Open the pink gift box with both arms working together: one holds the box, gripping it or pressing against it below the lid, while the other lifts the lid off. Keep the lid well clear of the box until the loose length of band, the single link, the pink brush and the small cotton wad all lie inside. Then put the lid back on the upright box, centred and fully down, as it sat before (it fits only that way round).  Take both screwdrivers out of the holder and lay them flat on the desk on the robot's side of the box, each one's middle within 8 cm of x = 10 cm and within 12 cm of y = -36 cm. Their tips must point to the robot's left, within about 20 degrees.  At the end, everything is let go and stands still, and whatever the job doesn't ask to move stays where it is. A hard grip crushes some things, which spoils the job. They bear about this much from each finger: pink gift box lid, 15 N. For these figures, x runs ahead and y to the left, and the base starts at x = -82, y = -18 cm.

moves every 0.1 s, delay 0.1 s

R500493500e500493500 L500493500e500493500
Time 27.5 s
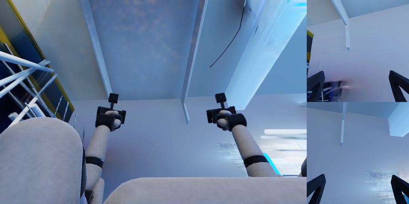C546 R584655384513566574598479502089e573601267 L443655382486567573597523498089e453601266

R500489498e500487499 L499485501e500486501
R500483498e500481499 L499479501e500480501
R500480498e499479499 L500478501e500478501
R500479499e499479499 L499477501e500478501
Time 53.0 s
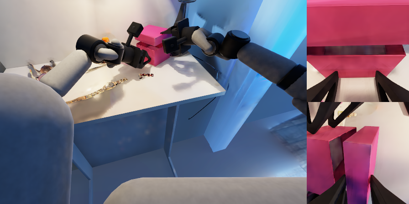C545 R507561394427529562478404519032e594554293 L490581391556550566576500435051e425564284

R500496500
R500496500
R500496500
R500497500
R500498500
hold
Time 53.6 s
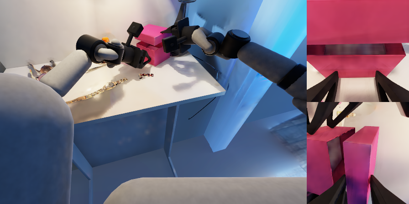C545 R506561394427529562478404519032e594554293 L490581391556550566576500435051e425564284

hold
R506497496
R511496491
R523496483 L497497497
R531498477 L495495494
R538506473499502499500 L486496492496496502500
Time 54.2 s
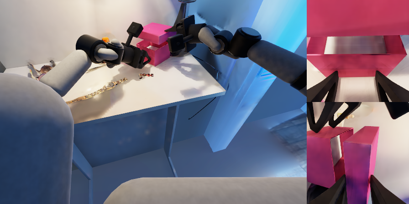C545 R512557388426529561478404518032e600551288 L489581390556550566576500435051e425564284

R541512471498502498500 L479494492493493504500
R541516468497501498500 L470496495490488506504
R541517468498501498500 L466494498488485507500
R540518466498500498500 L466492499487484508507
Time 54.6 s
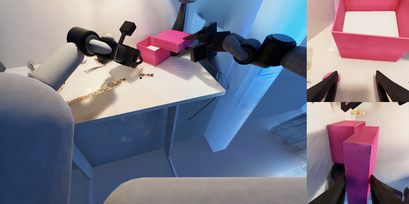C545 R527560376428532562476405521032e612543274 L480580388544561566584498446053e424561284

R540518466497500498500 L467494499487484507505
R539517467497501497500 L477494499490488505505e513501513
R536516467498501497500 L485495499494492503500e524520514
R526513475 L496497498497497501500
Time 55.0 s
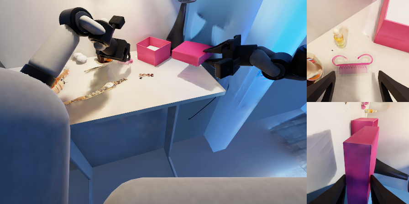C545 R543565363430535562473406522032e618530261 L466577388523574563594500465060e428560289

R518511484 L503504498
R507505492 L504506497
R500504495 L500501498
R499502497 L499500498
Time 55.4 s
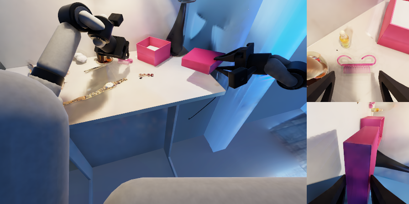C545 R549568358431536563472407524032e618523255 L466577388522575562594500467060e432565291

R499502497 L500500498
R499502497 L500501498
R498502497
R499502498
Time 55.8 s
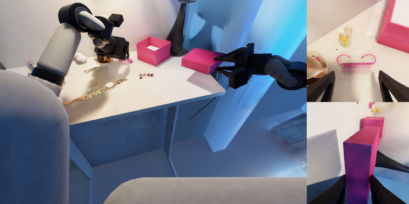C545 R549568358431536562473407524032e618523255 L466577388522575562594500467060e432565291

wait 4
L500503501
L500508502
L499512504
L499513505
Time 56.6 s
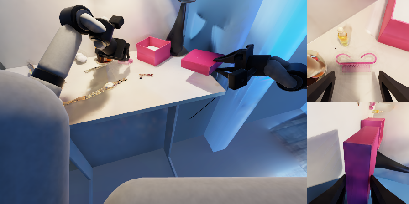C545 R549569357430536562473407524032e618523255 L466579388521576562594501467060e432565290

L499510505
L499509505
L499507505
L500506505
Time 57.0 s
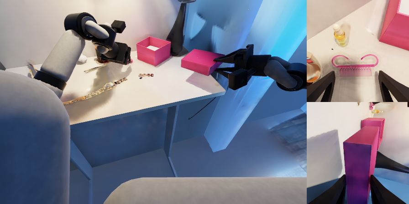C545 R549569357430536562473407524032e618523255 L467583389522576562594501466060e432566290

L499503503500500500495
L499500502500500500495
L498498502500500500490e503502501
L498499502500499500490e504503501
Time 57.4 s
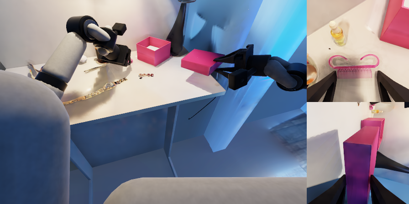C545 R549569357430536562473407524032e618523255 L467585390522576561594500466056e432566290

L500498502500499499490
L501500501500500499490
L499499501500500500495
L500499501500500500495
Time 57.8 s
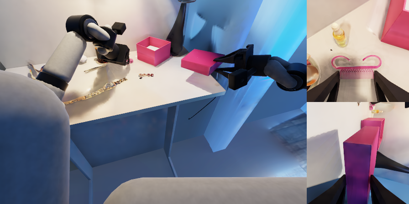C545 R549569357430536562473407524032e618523255 L467585390522576561594500466047e432566290

L500499501500500500495
L499500501500500500505
L499495500
L500490500
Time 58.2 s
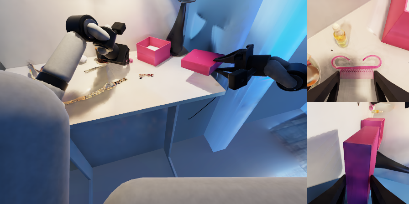C545 R549569357430536562473407524032e618523255 L467585391522576562594500466047e432566290

L500482500
L501476500
L500474501
L501478500e507497507
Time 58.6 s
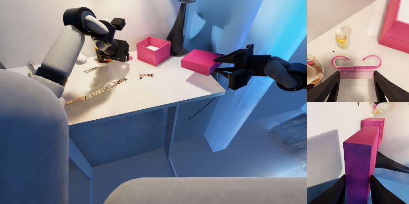C545 R549569357430536562473407524032e618523255 L467580390522576561594500466047e433564292

L501488500e506500505
L502493501
L502496500
L501495500
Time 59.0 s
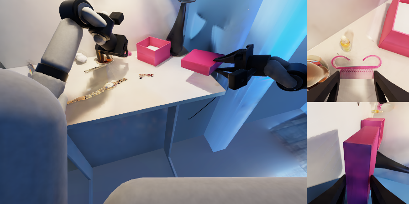C545 R549569357430536562473407524032e618523255 L466576390522576561594500467047e435564293

L501495500
L501495500
L501497500
L500498500
L500498500
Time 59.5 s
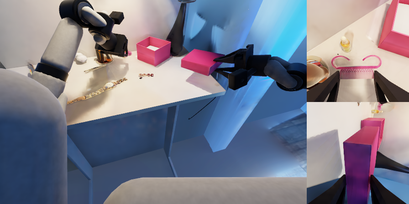C545 R549569357430536562473407524032e618523255 L466576391522576561594500467047e435564293

L500498500
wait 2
L504493499500502500500
L508486498500504500500
L518472495500510500500
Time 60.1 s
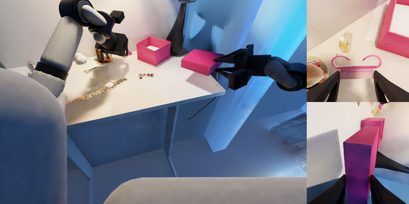C545 R549569357430536562473407524032e618523255 L467575390523576561594500465047e434562294

L525462493500515500500
L531465493501519500500
L532475494502521501500
L530491508501514501500e502457503
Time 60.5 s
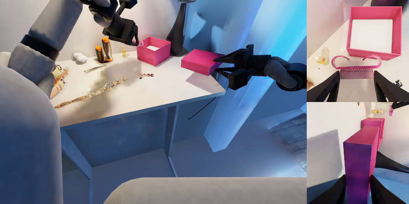C545 R549569357430536562473407524032e618523255 L481563387538576553582499442047e432548295

L526498523500506501500e519468513
L528501532500502501500
L534500533500502501500
L529510524496502503500
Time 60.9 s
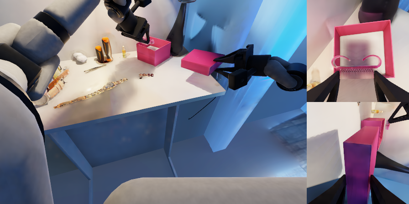C545 R549569357430536562473407524032e618523255 L489564394540578549577500436047e437537299

L523517515494502505500
L516518510495501504500
L513517508497501502500
L508512504499501501514
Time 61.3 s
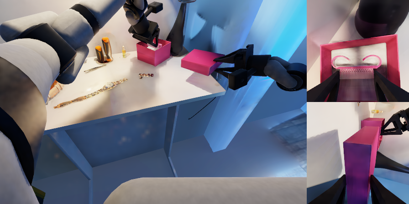C545 R549569357430536562473407524032e618523255 L497572402535584542576500435047e453532305

L503507501500500500508
L501503501
hold
hold
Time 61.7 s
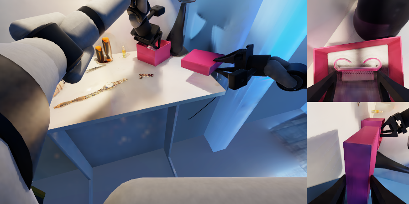C545 R549569357430536562473407524032e618523255 L498575403534584541576500435055e455532306

hold
L499493498
L497484496
L489472491
L482463487
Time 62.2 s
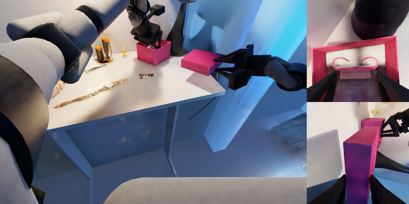C545 R549569357430536562473407524032e618523255 L499574402535584541576500435055e454532306

L483471478501497500495
L486486470501494500495
L488502470499493500493
L488509469498493499490e479531492
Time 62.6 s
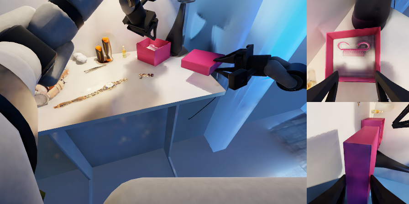C545 R549569357430536562473407524032e618523255 L494561392533583544579501439049e443532302

L489505466499493500490e469498481
L489503466500493500494
L483498470502490501490
L478483472504489501490e487414451
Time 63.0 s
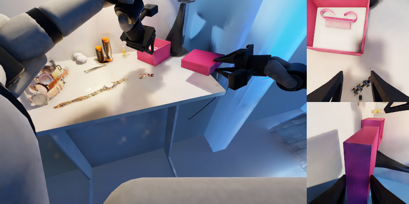C545 R549569357430536562473407524032e618523255 L492569377531585543584497446035e433529293

L484476477506492500494
L491491480505495500500
L494510481502496500500e502474479
L496513487e505481487
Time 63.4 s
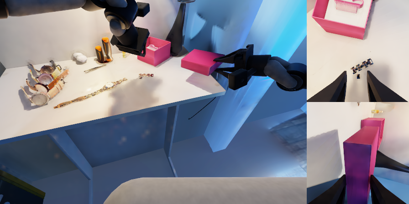C545 R549569357430536562473407524032e618523255 L487565368526582551589500454028e430507279

L499505497
L504502503503500498500
L501514499
L500517496e507493501
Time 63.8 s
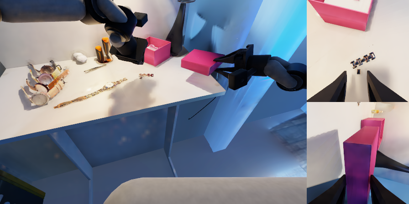C545 R549569357430536562473407524032e618523255 L486571365524582552590500457028e431504276

L500513497e510488499
L502500502
L503493505
L501502501
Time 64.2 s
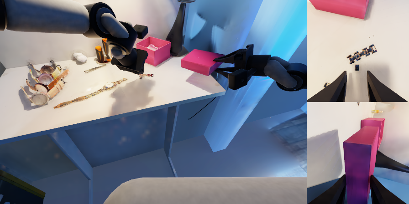C545 R549569357430536562473407524032e618523255 L486578363524583550590500456028e434502276

L500505500e509490500
L500506500e511488500
L501501501
L504493505
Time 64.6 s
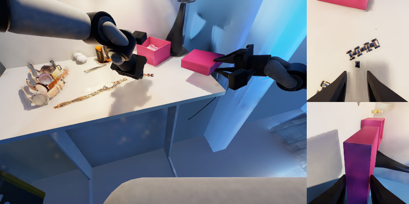C545 R549569357430536562473407524032e618523255 L484583362524584549590499457028e436501276

L501497502
L501498501
L501498501
L501498501
L500498501
L500498501
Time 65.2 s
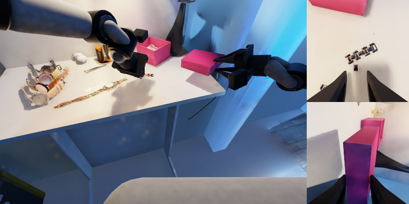C545 R549569357430536562473407524032e618523255 L486581363525583550590499456028e436501277

L500498501
L500498500
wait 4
L501502501
L501505502
L500505502500499501500
L500506502e510494503
L500508503e512494504
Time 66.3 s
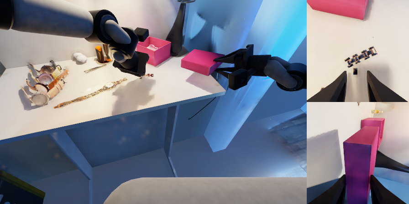C545 R549569357430536562473407524032e618523255 L486582364525582551590499457028e437500277

L501504503
L504499505
L502504503
L501504503
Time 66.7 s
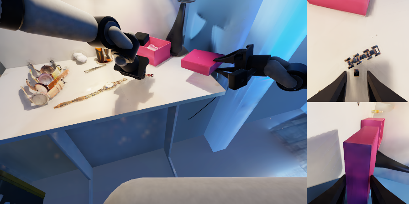C545 R549569357430536562473407524032e618523255 L486584364524583551590500457028e440500279

L500504502e509495502
L500506501e509495502
L499505500
L500503500
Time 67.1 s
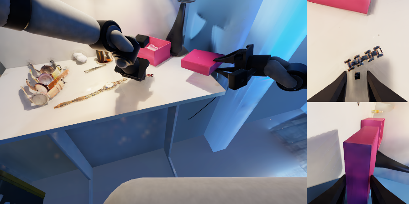C545 R549569357430536562473407524032e618523255 L486586365524583551591500457027e442499280

L500504500
L499506499
L499507499
L498508499e506498502
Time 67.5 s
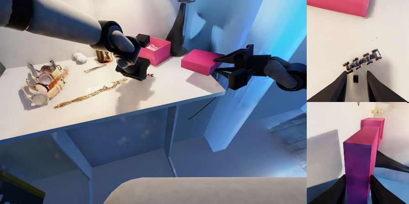C545 R549569357430536562473407524032e618523255 L487586366525582552590500457027e442499280

L499509499e507498503
L500500500500500500500
L500500500
hold
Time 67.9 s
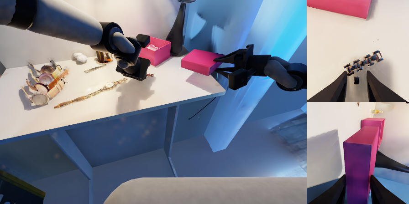C545 R549569357430536562473407524032e618523255 L487587366525581553591500458027e444498280

hold
L499502499500500501495
L499502499500500501495
L500501499500500500490
L501501499500501500490
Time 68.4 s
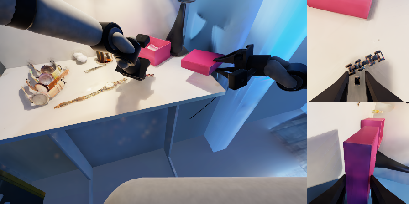C545 R549569357430536562473407524032e618523255 L487587367524581553591500458021e444498280

L500500499500500500491
L500500499500500500493
L499500500500500501494
L499500500500500500495
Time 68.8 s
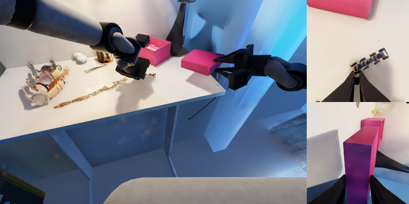C545 R549569357430536562473407524032e618523255 L487587367524581553591500458007e444498280

L500500499499500500495
L500500500500500500495
L501500500500500500505
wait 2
L501495499
L501490499
L500481500
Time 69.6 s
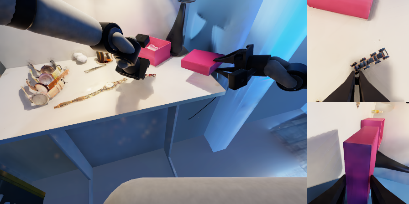C545 R549569357430536562473407524032e618523255 L487587367524581553591500458006e444498280

L499475500
L500472503
L501476502
L500485501
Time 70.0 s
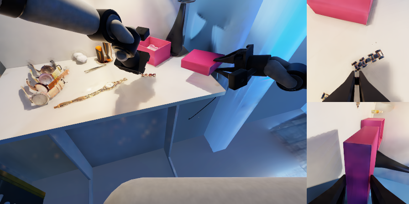C545 R549569357430536562473407524032e618523255 L487580366524582552591500458006e444496277

L500491501
L500494501
L499494501
L500495500
L500495501
L500495501
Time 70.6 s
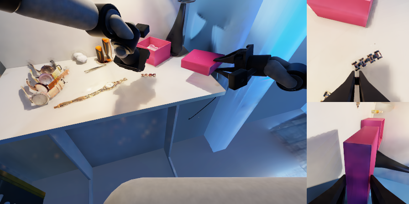C545 R549569357430536562473407524032e618523255 L487578366524582552591500458006e444495277

L500497500
L500497500
hold
hold
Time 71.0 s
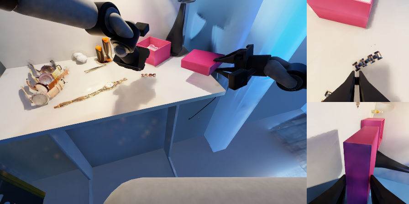C545 R549569357430536562473407524032e618523255 L487578366524582553591500458006e444495276

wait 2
L499496506499502500500
L498492512499505501500
L494483528499509502500
L494479535497513503500
L495475542497514503500
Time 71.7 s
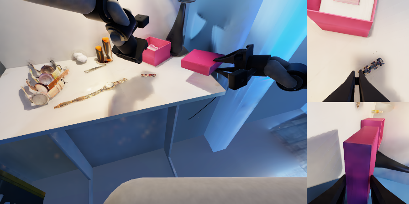C545 R549569357430536562473407524032e618523255 L486571374529583548586500449006e447495279

L496480540496514504500
L506490537497510502500
L516499533499506501500e526519528
L517507520499504500500e517516520
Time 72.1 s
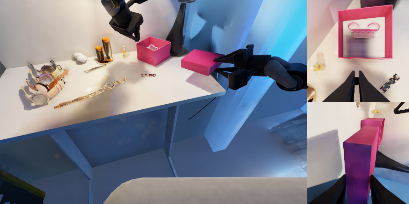C545 R549569357430536562473407524032e618523255 L484561391533585542577501436006e458498288

L518513517
L518511521
L518509518500501500500
L523515506498502501500
